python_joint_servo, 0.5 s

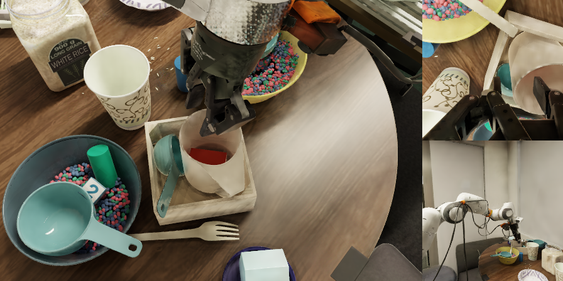R joints 9 25 3 -84 -12 120 33, 730 117 104, 22 -10 -97, 28 96 -3, 43. Camera 900 325 553, -30 -34 -89, -74 67 -1
arm.servo_j([0.164, 0.437, 0.045, -1.461, -0.202, 2.096, 0.584])
arm.gripper.move(0.043)

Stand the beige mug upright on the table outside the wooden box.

arm.servo_j([0.159, 0.434, 0.042, -1.507, -0.204, 2.159, 0.588])
arm.gripper.move(0.002)
